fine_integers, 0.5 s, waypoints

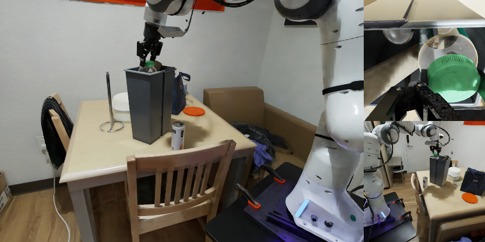R 708 166 382, 24 8 -97, -32 95 0, 60. Camera -55 641 525, 67 -61 -42, -66 -75 5
70841,16613,38229,-4640,28488,605,5993

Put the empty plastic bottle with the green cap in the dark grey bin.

70339,16626,37714,-4725,28237,656,2016
